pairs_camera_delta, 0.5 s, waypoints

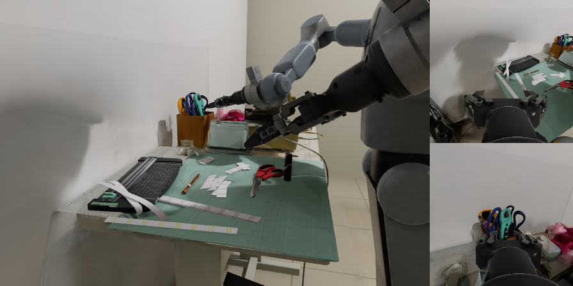R -13 -145 1287, -73 14 67, 63 -22 74, 44. L 70 -5 473, -66 41 63, 62 -19 76, 103. Camera 334, 0 -97 -24

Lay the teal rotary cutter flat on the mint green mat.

R: position x=-41 y=+9 z=+40 rotation rx=+0.0 ry=+1.2 rz=-0.2 grip=-1
